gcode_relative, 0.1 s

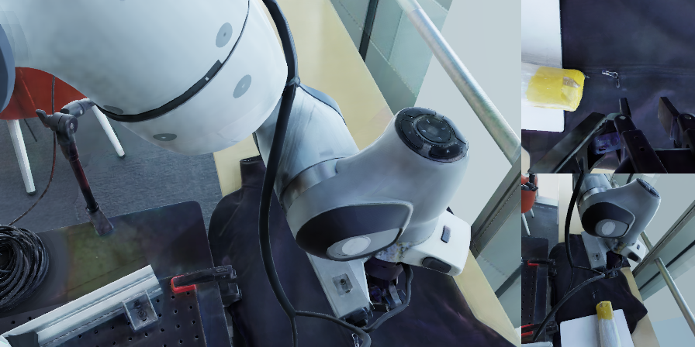R 528 35 198, -2 1 -100, -16 99 2, 33. Camera 321 -222 867, 13 59 -80, 98 -21 0

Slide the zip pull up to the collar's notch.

G91 G1 X1.1 Y-0.6 Z-10.0
